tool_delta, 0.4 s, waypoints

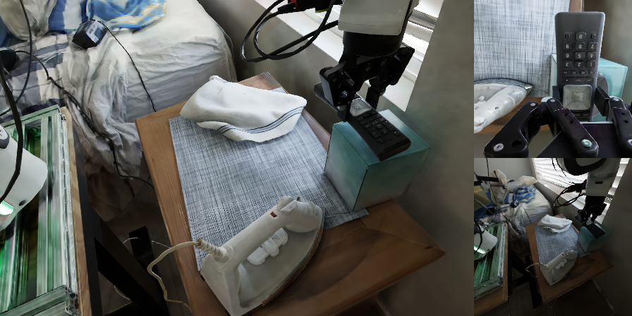R 153 340 396, 1 100 3, 94 -2 35, 48. Camera 524, -10 74 67, 99 13 0

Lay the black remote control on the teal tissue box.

R478520498503497505460
